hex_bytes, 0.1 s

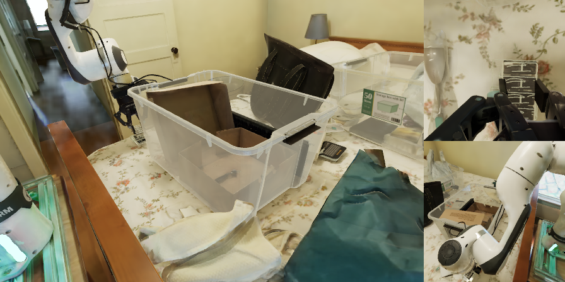R -319 463 909, 22 95 -20, -82 7 -57, 35. Camera 538, -3 51 86, 100 5 0

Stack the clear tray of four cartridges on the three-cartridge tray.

7F780781B7FB7F5807FFF
